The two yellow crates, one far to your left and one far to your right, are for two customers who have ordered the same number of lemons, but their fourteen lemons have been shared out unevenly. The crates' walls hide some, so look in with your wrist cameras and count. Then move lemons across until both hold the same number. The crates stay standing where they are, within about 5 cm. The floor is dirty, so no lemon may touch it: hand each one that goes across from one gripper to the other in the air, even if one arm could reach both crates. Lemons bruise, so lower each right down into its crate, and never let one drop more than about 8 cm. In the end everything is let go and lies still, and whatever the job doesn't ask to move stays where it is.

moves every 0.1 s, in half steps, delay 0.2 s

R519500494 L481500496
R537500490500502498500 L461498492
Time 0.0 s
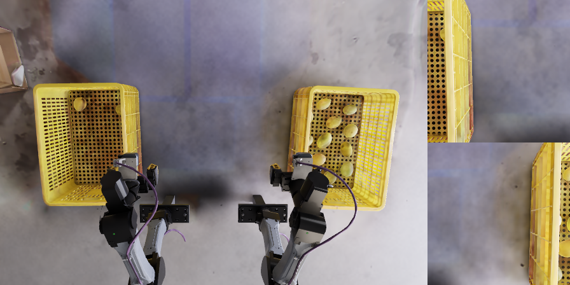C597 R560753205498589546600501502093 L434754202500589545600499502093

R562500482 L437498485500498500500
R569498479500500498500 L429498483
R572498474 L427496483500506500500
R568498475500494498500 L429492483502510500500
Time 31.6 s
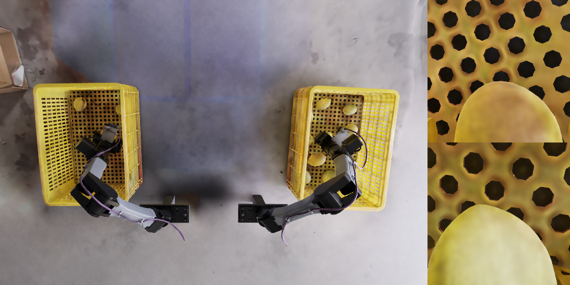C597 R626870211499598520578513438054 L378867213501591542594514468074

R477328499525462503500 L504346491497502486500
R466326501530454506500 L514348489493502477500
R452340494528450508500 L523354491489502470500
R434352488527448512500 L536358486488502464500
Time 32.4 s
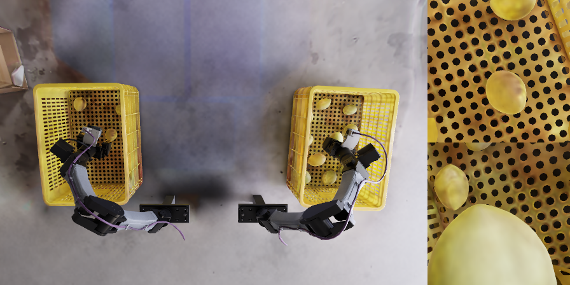C597 R620828215491591541595521476054 L377829214518591537595494468074

R404348503537448510500 L589356485481500461500
R397352504541448507500 L603360486481500459500
R388376504539452510500 L614384489480500463500
R382400505535456511500 L617402491483500467500
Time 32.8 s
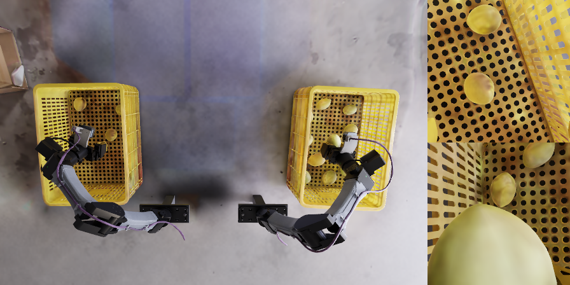C597 R611810215479584549597523501054 L383811214532589532592477469074

R380422504531460512500 L610420488483500471500
R373446499528462514500 L603432492485500477506
R372458495528464514500 L598438497487498480506
R374462497528466514500 L598442497488498482500
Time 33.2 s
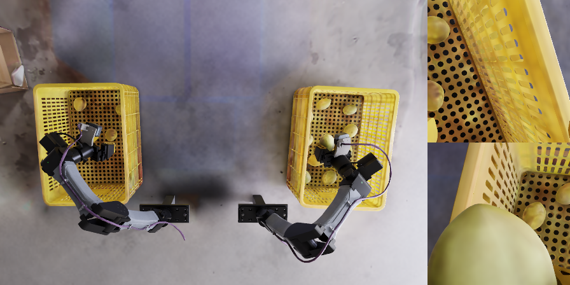C597 R596799217468577555594521526054 L398802215547585523587460470078

R378464502529468512500 L600448497488500482500
R382466505531468512500 L601458492486500483500
R388470510533468511500 L602466490484500481500
R394474511533470511500 L604472487484500481500
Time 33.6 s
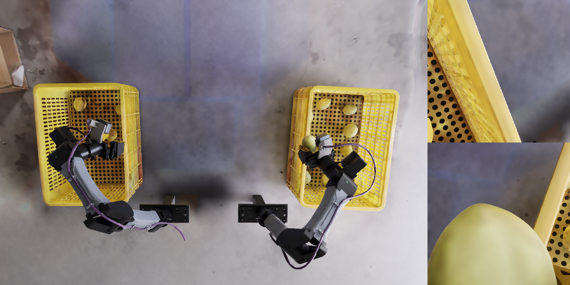C597 R581798217457572554589524539054 L409798218552583519584455470079

R394478511533470511500 L602472488484500483500
R395478509533472511500 L601472486484500483500
R395478509532472514500 L599472486484500483500
R397478506532472514500 L599474486484500483500
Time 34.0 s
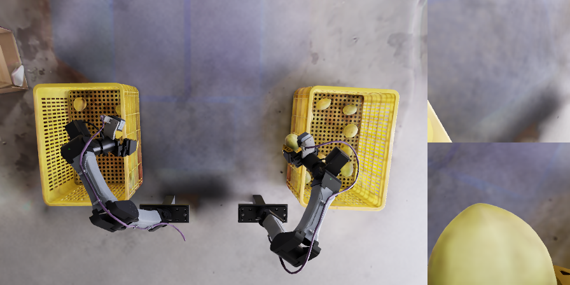C597 R565800218447566553581522554054 L422798219558580512580446472079

R397480506530472516500 L597476487484500483500
R397482504528474516500 L597476487484500483500
R397480504526474517500 L595476487484502483500
R398478504526474517500 L594476488484502483500
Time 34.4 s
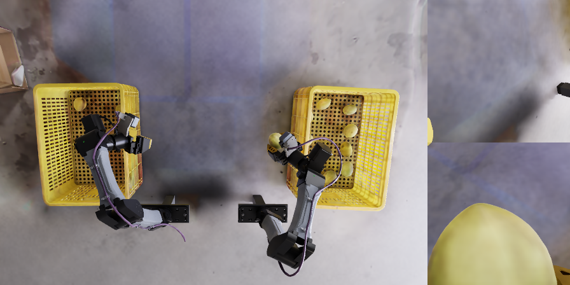C597 R550803219437560549571519568054 L435798220564576505575439474079

R400478503526474517500 L595478487484502483500
R402478501526474517500 L595482485482502482500
R402478499524472517500 L595486483480500482500
R402480499523472520500 L591488486480500482500
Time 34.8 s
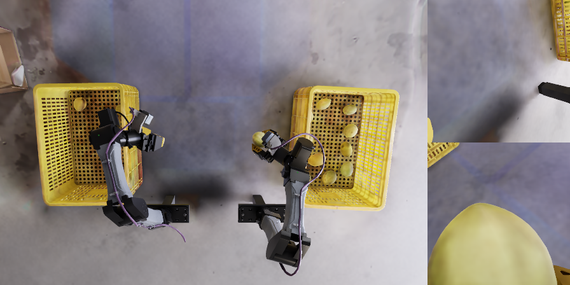C597 R533805219428555544559515579054 L449797221570572498569432475079

R401482497523472520500 L591494486480502482500
R401490495518472518500 L590496490480502482500
R402494493516472519500 L590502492480502482500
R403490495516474519500 L589508495478502482500
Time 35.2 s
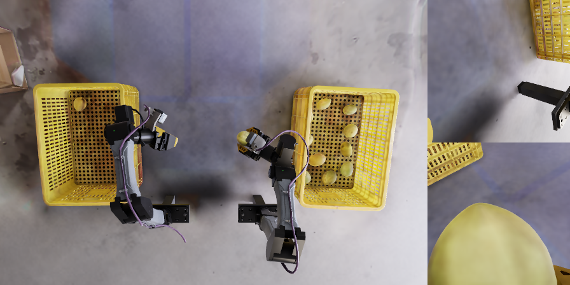C597 R518805220421549537547509588054 L462795221575566492563426478079

R410490493516476519500 L583508496480502482500
R433486492514480515500 L561506497485500487500
R445484494514484515500 L551502499487500488500
R451484492511486514500 L545498500490498490500
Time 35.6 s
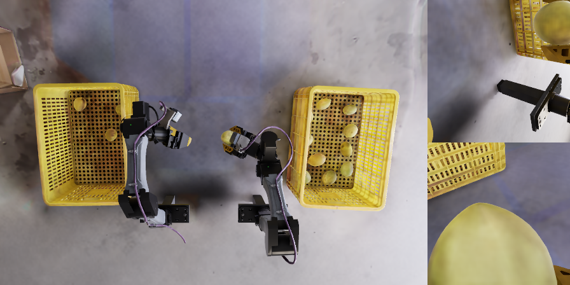C597 R506807220416544531538507592054 L473797220578560485558420482079

R451486490511484514500 L547500500490500490500
R457488489509486512500 L546500502492500492500
R465488491506488511500 L537498502494500493500
R470484492506488511500 L531498503494500493500
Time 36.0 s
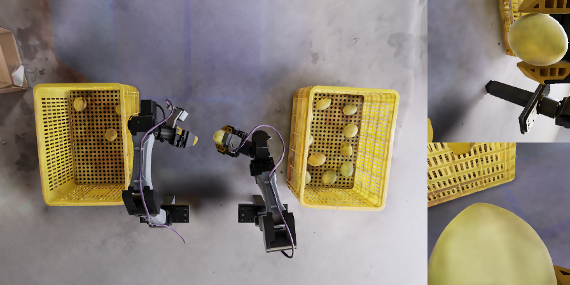C597 R500808220413541528533504594054 L478797220581557482555418486079

R472484492506490511500 L527498502495500495500
R472482494508490510500 L529498502495502495500
R472478496508490510500 L529498502495502495500
R475480497508490510500 L529496502497502495500
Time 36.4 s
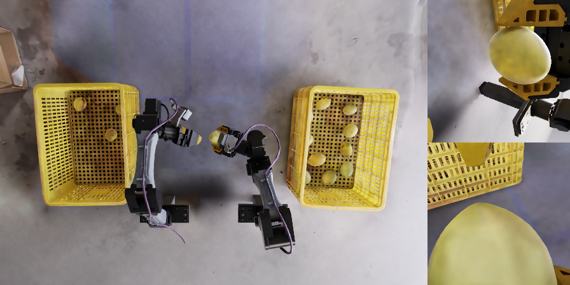C597 R496808219412540526530504595054 L481797221581555481553416487079

R481480498508492510500 L522496499497500495500
R485478499508492510500 L518496498
R489474498508494508500 L514498499
R489474498506494509500 L512498497
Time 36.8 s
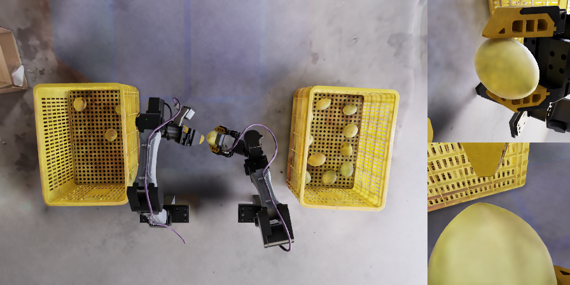C597 R495809219412540525528503596054 L483797221582554481552416488079

R489476498506494509500 L511498495
R489476498506494509500 L511498495
R491476496506494509500 L511500495
R493482497504494507500 L507500496
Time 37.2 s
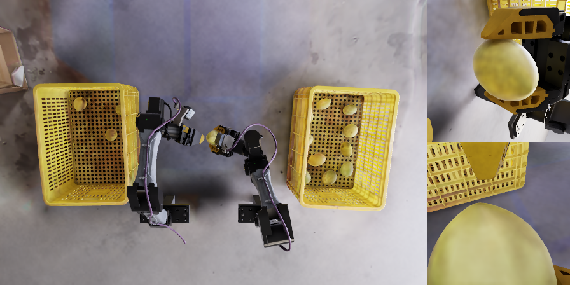C597 R494808219411538525528502596054 L483797221583553481552415488079

R495486497503496503500 L503502497
R498492498
R500494500
R500494502
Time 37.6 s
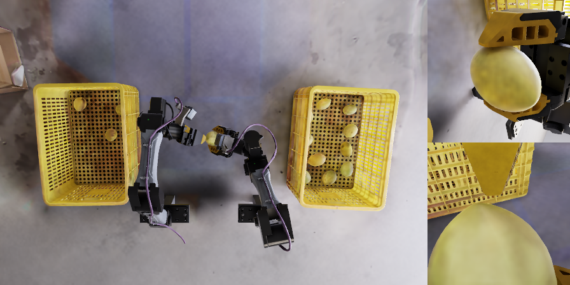C597 R493807219409536523525502597054 L484796221583552481551415488079

R500494502
R500494502
R500496502
R500496502
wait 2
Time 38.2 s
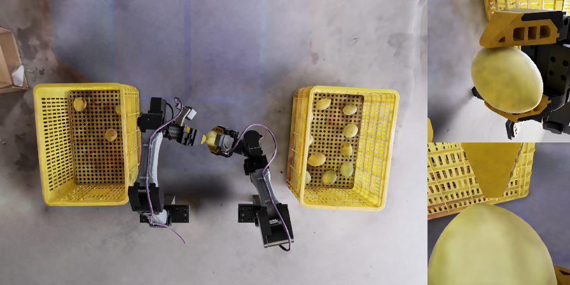C597 R493807219409536523525502597054 L484797221583552480551415488079

hold
hold
hold
hold
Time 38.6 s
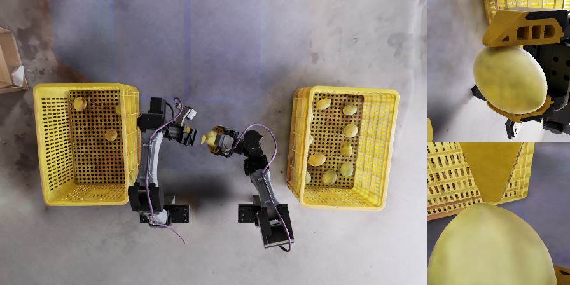C597 R493806219409535523525501597054 L484797221583552480551415488079

hold
L512508499497502488505
L522514497493502477505
L532520495491502467500
L538520494492502463500
L548512487496502470500
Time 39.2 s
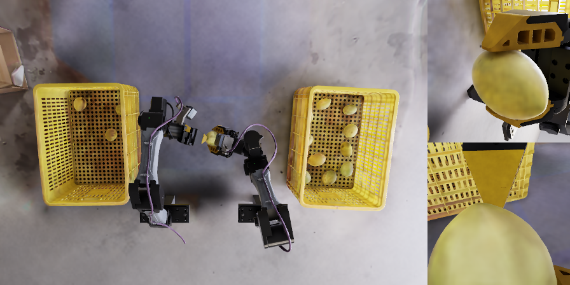C597 R493806219409535523525501597054 L486799221587545479545411491084

L552506486500502480500
L549502489504500489500
L540500497507500494500
L526492505507498496500
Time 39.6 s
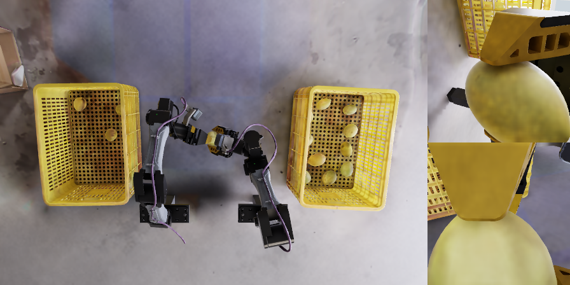C597 R493806219409535523525502597054 L493804218591534476534406495084

L520486508510498498500
L520484506510498500500
L521486502510500500500
R500496500 L521484502513500501500
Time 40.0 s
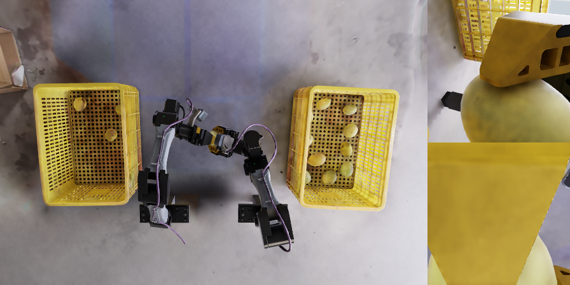C597 R493807219410537523526503596054 L497806218592532477533405498084

R500496500 L517482502513502501500
R498494500 L511480504513500501500
R498494498 L509478504513500501500
R500494500 L507478503511500502500
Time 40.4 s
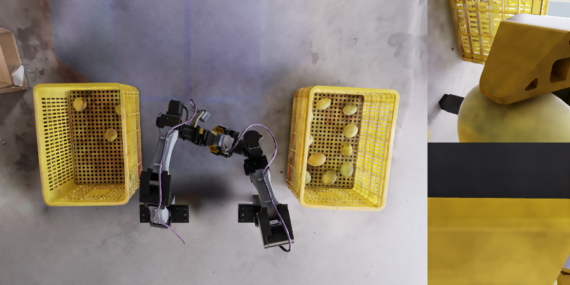C597 R493807219410537523526503596054 L499807217592532476532405498084

R498496500 L507476503511502502500
R498496500 L505476503513502501494
R500496500 L503476503513502501494
L501478504511502502489
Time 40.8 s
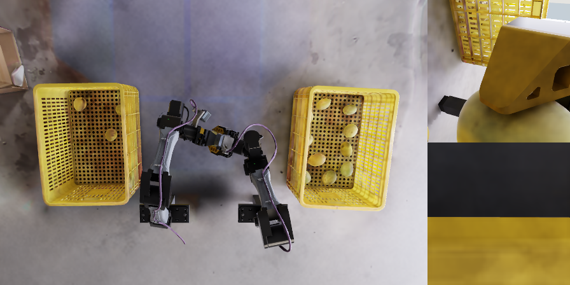C597 R493807219410536523526503597054 L500807217592532477532405498082

L501480504511502504489
L499484504511502504489
L499490504509502504489
L498496502505502503489
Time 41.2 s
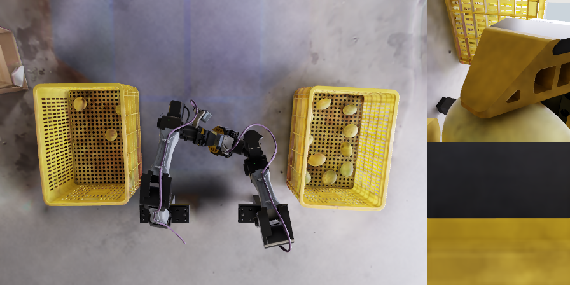C597 R493806219409536523525502597054 L501805217592532477532405495067

L498498502505500503494
R502504500 L498498502504500501489
R502504500 L498500502502500502494
R502506500 L500502500502500502494
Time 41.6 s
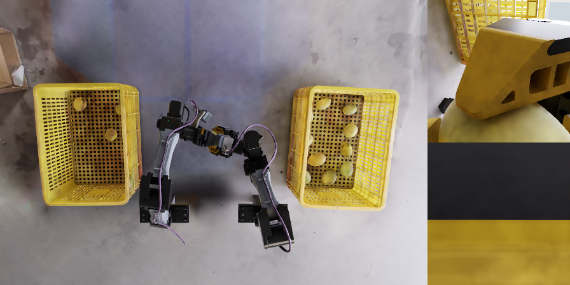C597 R493805219409535523525500597054 L500804218592533478532406494066

R504506499496502499528 L500502500502500502494
R505506497496502499528 L500502500500500502504
R506506499496502499517
R505508497 L503492497497500495500
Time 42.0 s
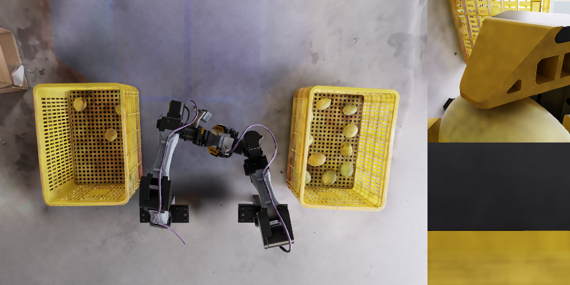C597 R493805219409535523525500597081 L500805218591536478535407491066

R503510497 L503490497496498493500
R503512497 L503490497496500493500
R505512497 L503490497496500493500
R503512497 L503490497497500495500
R503512495 L503492497497500495500
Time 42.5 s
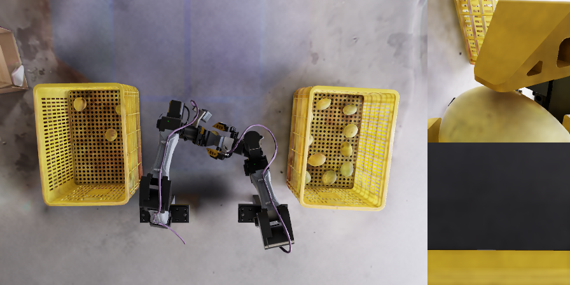C597 R493804219409534523524500597081 L500805218591536478535407491066

R503510495 L502494500
R503510497 L502496500
R501510496
R501510496
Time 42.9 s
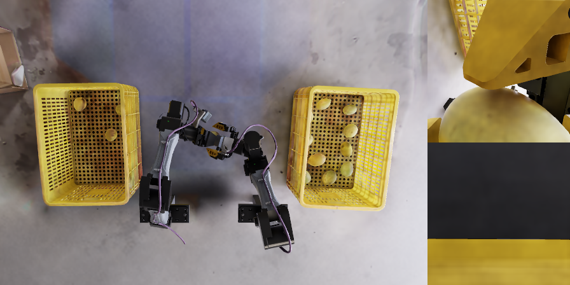C597 R493804219409534523524500597081 L500804217591534478533406492066

R501510496
R503510497 L501502504
R503508497 L501504504
R502508498 L500504502
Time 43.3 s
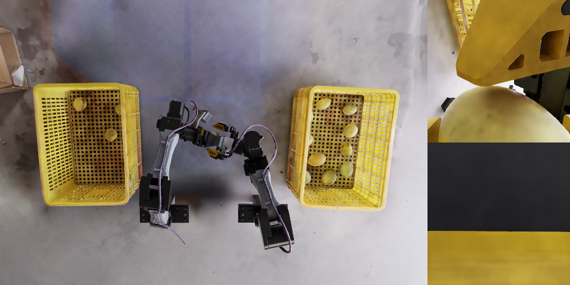C597 R493805219409534523524500597081 L500804217591534478533406492066

R502506498 L500506500
R502506500 L500506500
R502504500 L500506500
L500506500
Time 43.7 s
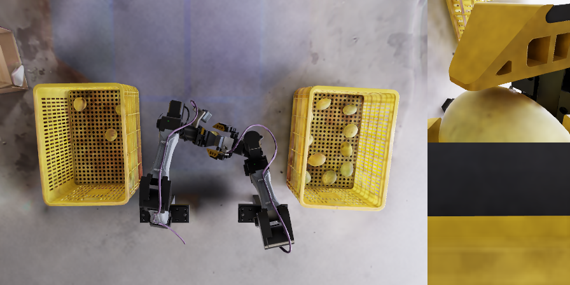C597 R493805218409535523524501597081 L500804218591534478533406492066

L500506500
L500504500
L500504500
L500504500
L500504500
L500504500
R520494496 L480498504
R539486491 L463490510
R563480488494510499500 L436482508501496506500
R572466482490518502500 L413478503501494514500
R565464478488518503500 L411480495502494518500
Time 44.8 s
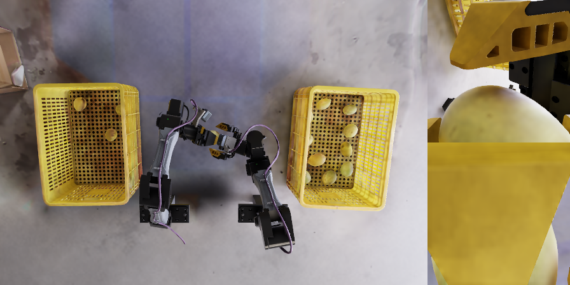C597 R499806219411538526530504595081 L498802220592533478532406491066

R563470478484520503500 L409476487505496523500
R568476481479522505500 L410472481508496527500
R563482480476522503500 L415466478510496528500
R565482480476524503500 L408460473513496530500
